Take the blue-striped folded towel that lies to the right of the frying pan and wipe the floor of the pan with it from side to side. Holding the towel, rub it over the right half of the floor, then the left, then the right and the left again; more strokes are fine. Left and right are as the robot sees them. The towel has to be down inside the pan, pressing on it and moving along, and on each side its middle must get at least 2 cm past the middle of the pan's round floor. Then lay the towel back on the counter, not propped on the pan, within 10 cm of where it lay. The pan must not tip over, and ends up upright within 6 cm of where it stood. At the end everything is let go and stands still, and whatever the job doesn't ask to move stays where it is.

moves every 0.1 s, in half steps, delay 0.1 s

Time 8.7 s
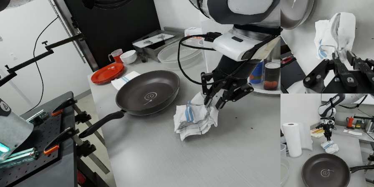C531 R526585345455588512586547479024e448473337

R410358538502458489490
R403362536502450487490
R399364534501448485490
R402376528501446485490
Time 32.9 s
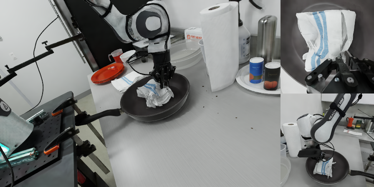C531 R496601406482596478584527547014e440455370

R508502445490490500490
R508502445492492500490
R508502445492492500490
R508502447492492500490
R506502448492492500490
R506502448492490500490
R506494448505490505490
R508486447520490510490
R511488435520492510490
R514490428516494507490
R512490436509494502490
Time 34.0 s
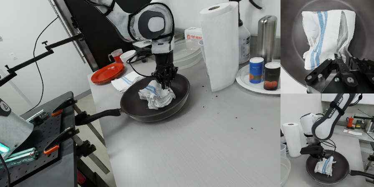C531 R499601400478596484582527550014e441455365

R505492454504494501490
R500494467502492500490
R498496472502492500490
R498496470502492500490
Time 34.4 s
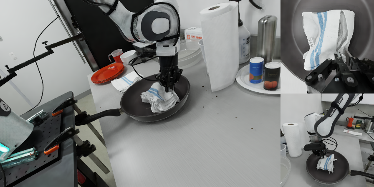C531 R500602396477596486582527550014e442455361

R501500465502494500490
R502502461502494498490
R503502463502494498490
R502502467502494498490
